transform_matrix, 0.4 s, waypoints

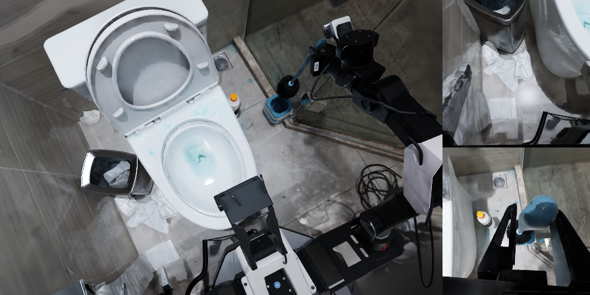R 475 -348 712, 78 -14 -60, -17 -99 1, 28. L 137 321 569, 82 -1 -57, -2 -100 -1, 101. Camera 245 38 1352, 16 -8 -98, -43 -90 0
right matrix: 0.596 -0.169 0.785 0.475 -0.093 -0.986 -0.141 -0.348 0.797 0.011 -0.603 0.712; gripper: 0.028
left matrix: 0.572 -0.021 0.820 0.137 -0.020 -1.000 -0.011 0.321 0.820 -0.010 -0.572 0.569; gripper: 0.101

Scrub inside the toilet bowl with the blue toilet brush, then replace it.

right matrix: 0.580 -0.001 0.814 0.463 0.000 -1.000 -0.002 -0.299 0.814 0.001 -0.580 0.767; gripper: 0.000
